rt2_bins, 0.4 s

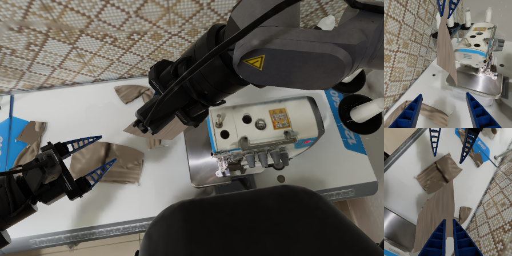R 347 41 387, 9 55 -83, 73 53 43, 9. L 298 173 314, 46 -84 -27, -89 -44 -13, 56. Camera 137 4 846, 33 -5 -94, -15 -99 0

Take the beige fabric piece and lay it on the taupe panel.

0 127 133 104 124 134 125 255 128 128 128 128 128 128 116
